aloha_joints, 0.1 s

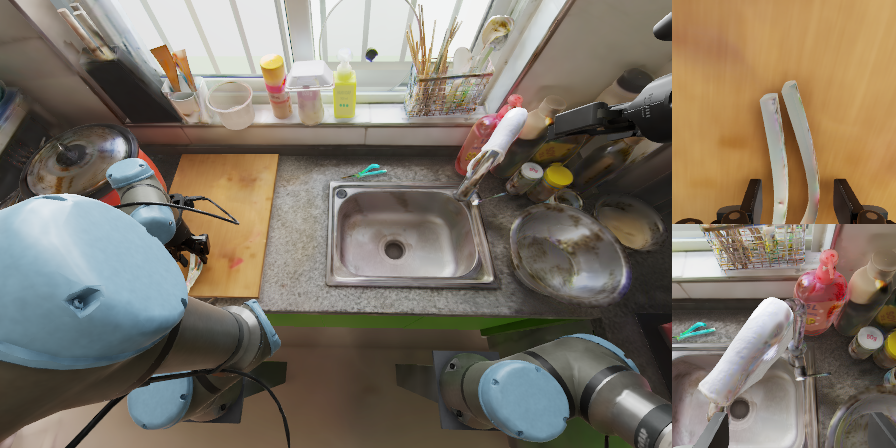R joints -73 -54 -110 -77 83 15, 376 -369 609, 52 1 -85, 0 -100 -1, 88. L joints -53 -88 -137 -58 98 26, 295 412 203, -25 -5 -97, 18 -98 0, 50. Camera 51 -1 941, 44 2 -90, 2 -100 -2
[-0.920, -1.542, -2.394, -1.021, 1.713, 0.456, 0.57, -1.267, -0.936, -1.922, -1.346, 1.443, 0.264, 1.00]

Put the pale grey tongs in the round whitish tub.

[-0.920, -1.545, -2.391, -1.030, 1.716, 0.445, 0.11, -1.267, -0.936, -1.922, -1.346, 1.443, 0.264, 1.00]
